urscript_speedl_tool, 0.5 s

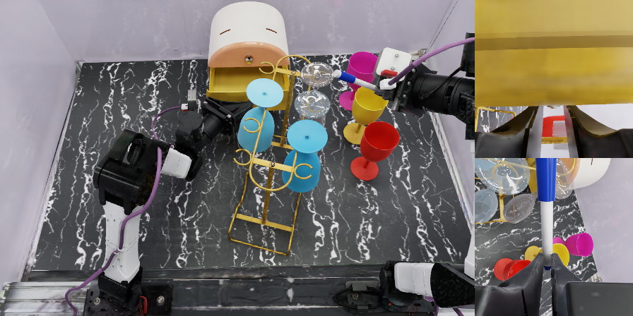R 244 552 466, -66 46 60, 30 -56 77, 9. L 1 816 638, 62 1 79, 0 -100 1, 22. Camera 951, -3 86 51, 100 3 0

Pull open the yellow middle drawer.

speedl(in_tool([0.000, 0.000, 0.000, 0.00, 0.00, 0.00]), a=5) # right
rq_move(255) # right
speedl(in_tool([-0.016, -0.008, -0.019, 0.04, -0.02, -0.01]), a=5) # left
rq_move(255) # left
